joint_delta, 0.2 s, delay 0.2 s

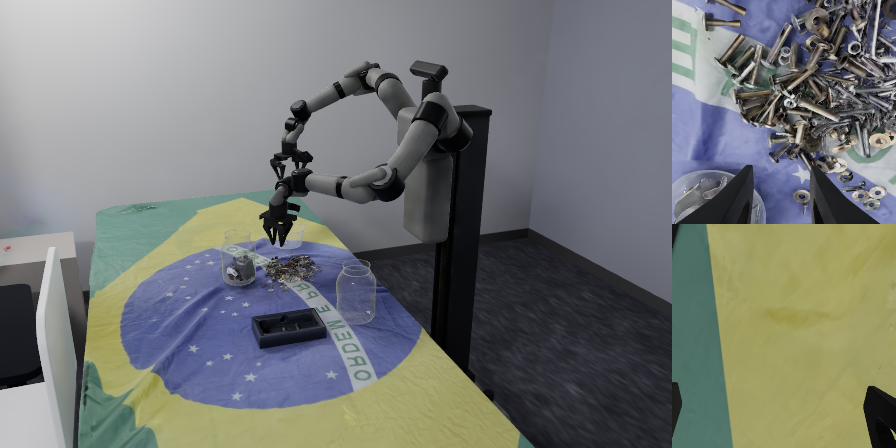R joints -54 97 -63 -95 -15 -34 -57, 306 -475 190, 0 -1 -100, 91 42 -1, 89. L joints -45 14 -60 -89 -42 14 -83, 466 -67 100, 4 -5 -100, -70 71 -6, 27. Camera 918 1697 822, -32 -88 -34, -94 34 0

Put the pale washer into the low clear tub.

L463581552573557351517501
